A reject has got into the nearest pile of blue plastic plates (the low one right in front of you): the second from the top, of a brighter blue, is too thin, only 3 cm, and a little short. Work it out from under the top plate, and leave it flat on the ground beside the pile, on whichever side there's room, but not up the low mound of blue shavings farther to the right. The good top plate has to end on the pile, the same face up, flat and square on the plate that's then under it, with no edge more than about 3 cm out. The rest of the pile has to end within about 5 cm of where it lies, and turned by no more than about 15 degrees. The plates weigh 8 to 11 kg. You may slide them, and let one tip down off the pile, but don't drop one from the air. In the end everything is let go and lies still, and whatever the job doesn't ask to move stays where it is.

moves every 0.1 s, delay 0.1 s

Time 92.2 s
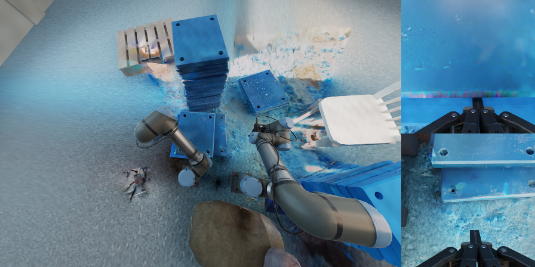C573 R585736317463593502507500600001 L413804356529596497492499400000

L510499499
L510499499
L509499500
L509500500
L510500499
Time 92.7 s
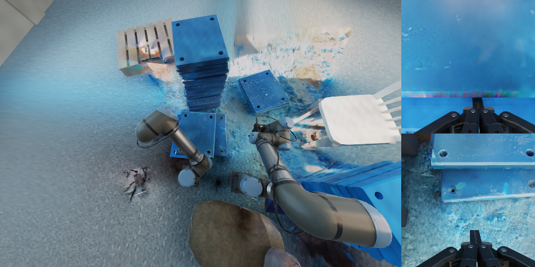C573 R585736317463593502507500600001 L415804357530595497492499400000

L510500499
L510499499500501499500
L509499499
L509499499
L509500499
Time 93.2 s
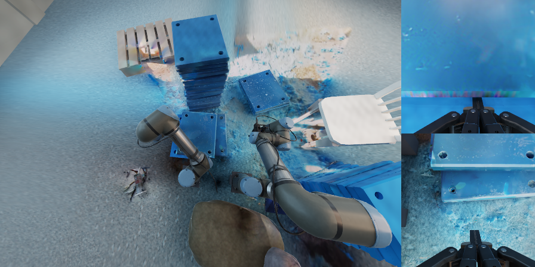C573 R585736317463593502507500600001 L417804357530595497491500400000

L508501499
L508501499
L507501499
L508501499
L508501499
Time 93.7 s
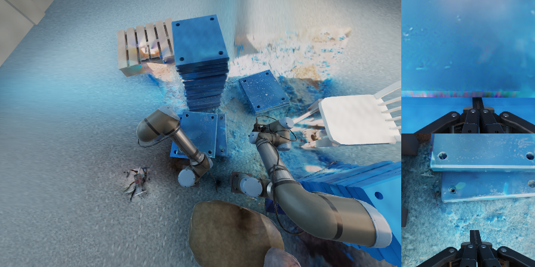C573 R585736317463593502507500600001 L419804357529596497491500400000

L509501498
L508501498
L508501498
L507500499
L507499499
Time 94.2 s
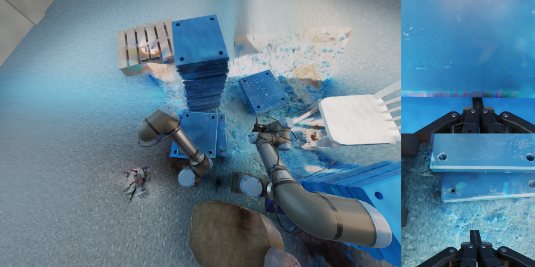C573 R585736317463593502507500600001 L420804357529596497491500400000

L507498498
L506497498500501499500
L505497499
L504499499
L504501499
